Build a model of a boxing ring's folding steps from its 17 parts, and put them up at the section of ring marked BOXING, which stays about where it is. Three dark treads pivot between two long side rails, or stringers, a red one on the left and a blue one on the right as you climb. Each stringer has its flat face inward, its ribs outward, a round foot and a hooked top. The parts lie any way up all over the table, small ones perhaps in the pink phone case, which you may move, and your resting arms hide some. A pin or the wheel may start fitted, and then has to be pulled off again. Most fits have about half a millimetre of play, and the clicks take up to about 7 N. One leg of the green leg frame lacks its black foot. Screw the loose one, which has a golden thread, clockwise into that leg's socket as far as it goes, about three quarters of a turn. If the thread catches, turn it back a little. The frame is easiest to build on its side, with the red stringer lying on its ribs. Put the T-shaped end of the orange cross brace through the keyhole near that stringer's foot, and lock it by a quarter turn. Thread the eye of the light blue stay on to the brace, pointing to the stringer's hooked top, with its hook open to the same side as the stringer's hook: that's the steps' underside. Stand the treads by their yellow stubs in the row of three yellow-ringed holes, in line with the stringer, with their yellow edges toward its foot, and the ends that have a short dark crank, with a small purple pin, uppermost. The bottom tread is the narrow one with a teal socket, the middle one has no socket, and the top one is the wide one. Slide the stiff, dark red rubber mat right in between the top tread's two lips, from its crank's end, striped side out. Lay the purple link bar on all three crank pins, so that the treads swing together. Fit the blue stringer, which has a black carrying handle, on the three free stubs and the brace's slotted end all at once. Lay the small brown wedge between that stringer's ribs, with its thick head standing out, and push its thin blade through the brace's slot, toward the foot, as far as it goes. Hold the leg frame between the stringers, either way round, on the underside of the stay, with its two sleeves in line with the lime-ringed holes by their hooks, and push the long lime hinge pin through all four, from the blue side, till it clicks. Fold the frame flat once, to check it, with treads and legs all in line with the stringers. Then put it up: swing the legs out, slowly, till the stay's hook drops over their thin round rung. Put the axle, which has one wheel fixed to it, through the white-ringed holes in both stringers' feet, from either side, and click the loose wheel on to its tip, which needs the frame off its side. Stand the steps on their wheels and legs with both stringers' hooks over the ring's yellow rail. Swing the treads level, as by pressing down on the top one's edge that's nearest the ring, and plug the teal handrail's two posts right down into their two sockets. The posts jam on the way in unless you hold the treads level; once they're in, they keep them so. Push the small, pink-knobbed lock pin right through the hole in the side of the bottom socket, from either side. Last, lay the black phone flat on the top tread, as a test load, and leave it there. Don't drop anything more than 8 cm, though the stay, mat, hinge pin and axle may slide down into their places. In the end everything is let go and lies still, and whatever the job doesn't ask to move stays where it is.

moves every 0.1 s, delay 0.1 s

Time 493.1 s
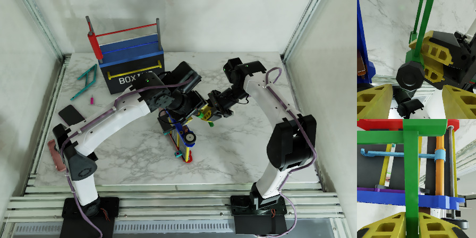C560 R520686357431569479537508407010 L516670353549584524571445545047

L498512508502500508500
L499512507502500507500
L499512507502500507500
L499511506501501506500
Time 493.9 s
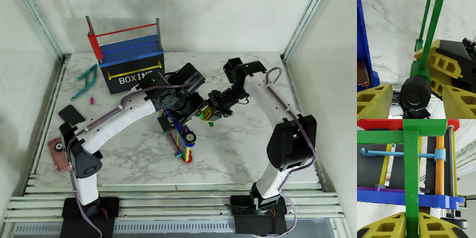C560 R520685357431569479537509407010 L516673355543587526575450544047

hold
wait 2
L500499500500500499495
L500499500500500499495
L500499499500500499492
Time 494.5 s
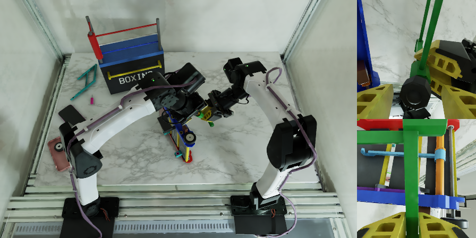C560 R520685357431569479537509407010 L515673355543587526575450543045

L500499500500500499492
L500499500500500499492
L500499500500500499492
L500499500500500499492
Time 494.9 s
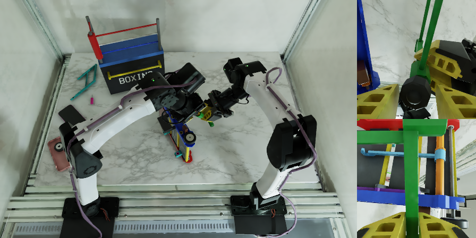C560 R520685357431569479537509407010 L515673355543587526575450543032

L500499499500500499492
L501499499500500499492
L500499499500500499492
L500500500500500499495
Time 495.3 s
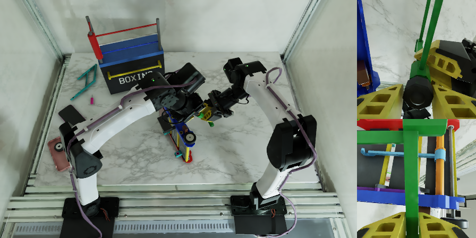C560 R520685357431569479537509407010 L515673355543587526575450543025

L500500500500500499495
L501500499500500500506
L501501499
L501501500509519506500
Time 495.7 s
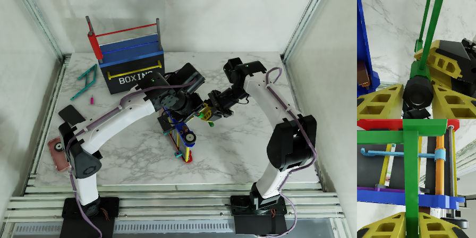C560 R520685357431569479537509407010 L515673355543586526575450543025

L501501500520537512500
L501501500528553517500
L502502500533562520500
L502502500535567521500
